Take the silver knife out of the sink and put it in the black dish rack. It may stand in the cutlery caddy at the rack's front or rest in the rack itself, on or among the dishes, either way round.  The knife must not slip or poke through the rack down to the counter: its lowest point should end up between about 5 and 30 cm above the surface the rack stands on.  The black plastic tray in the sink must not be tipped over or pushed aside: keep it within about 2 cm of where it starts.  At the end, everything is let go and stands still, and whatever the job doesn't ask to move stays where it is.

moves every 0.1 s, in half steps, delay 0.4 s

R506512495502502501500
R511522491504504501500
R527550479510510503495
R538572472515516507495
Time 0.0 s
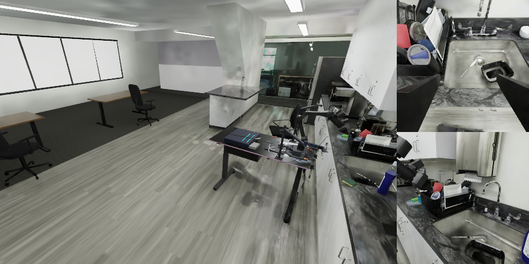C523 R865680663568563462451500413086

R551598461519520508495
R559610455520524508500
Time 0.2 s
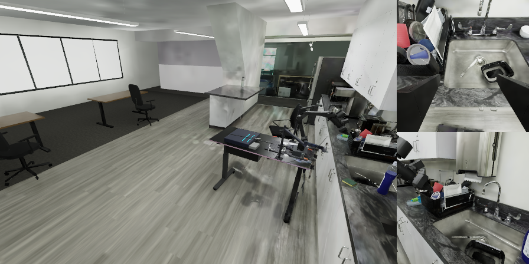C523 R866683662567564462451500413086

R563618452520526508493
R559618451520528508500
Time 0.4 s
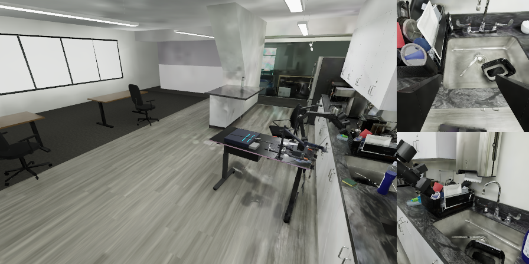C523 R870690659564567461446503416078

R559614451519528508493
R559614449516528509500
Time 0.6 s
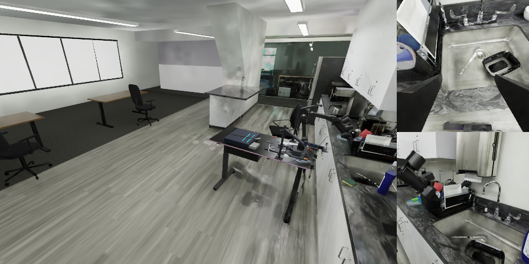C523 R876701655558571461439507421075

R561614451514528508494
R562616454514528510500
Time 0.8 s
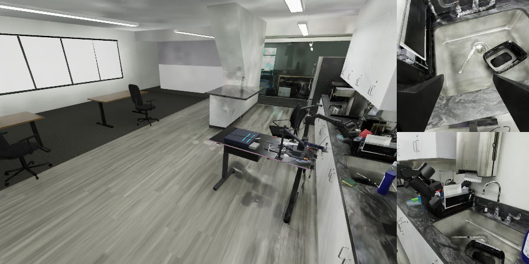C523 R882713650552576461431510428072

R565614459512526510493
R567614464509526511500
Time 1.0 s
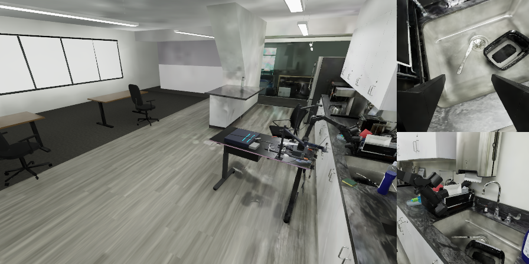C523 R887725645545580461424512436064

R565610472504524514493
R561608477502522515500
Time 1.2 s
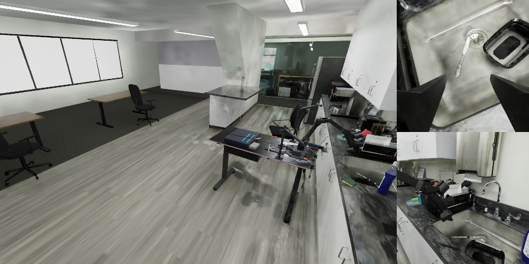C523 R893737640538584461418512445063

R549590483498518512493
R537576488497514511500
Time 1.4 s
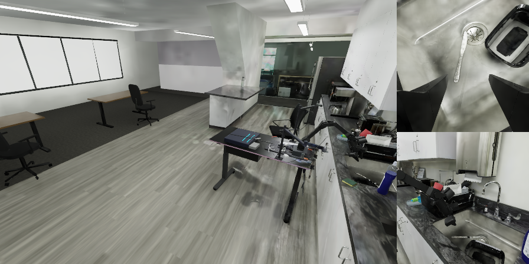C523 R900749636531586461413510453057

R523548492495510509493
R513530498496506505500
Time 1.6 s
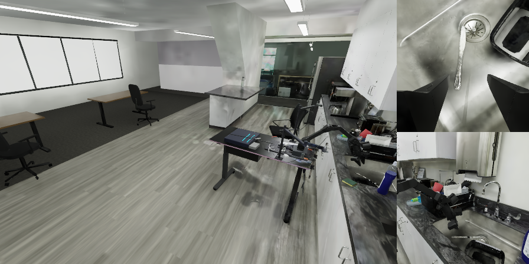C523 R906760634523588459409505460054

R506512500
R504502499
